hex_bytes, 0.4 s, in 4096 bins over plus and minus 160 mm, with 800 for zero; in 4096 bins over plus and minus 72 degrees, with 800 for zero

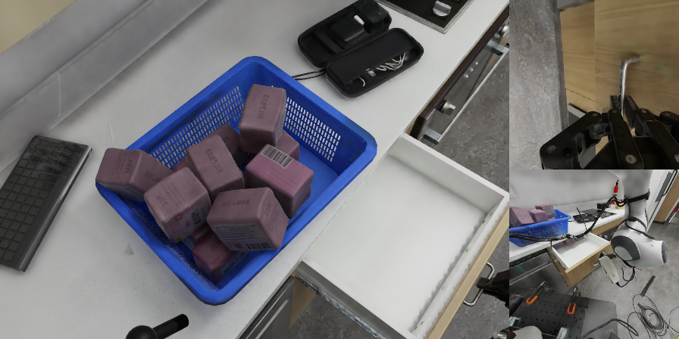R 422 961 267, -54 71 45, -55 -71 45, 8. Camera 851, -4 87 50, 100 4 0

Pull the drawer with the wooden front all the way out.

8006DE6DB800800800FFF
